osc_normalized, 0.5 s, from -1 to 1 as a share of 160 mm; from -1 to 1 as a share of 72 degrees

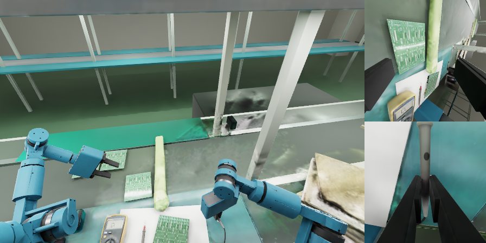R 410 -136 49, 0 0 -100, 43 -90 0, 9. L 566 324 139, 14 -77 -62, 12 -61 79, 72. Base. Camera 56 -1 773, 81 1 -58, 0 -100 -1

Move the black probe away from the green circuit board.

[0.062, -0.460, -0.165, -0.002, 0.005, -0.228, 1.00, 0.000, 0.000, 0.000, 0.000, 0.000, 0.000, -1.00, 0.001, 0.001, -0.001]
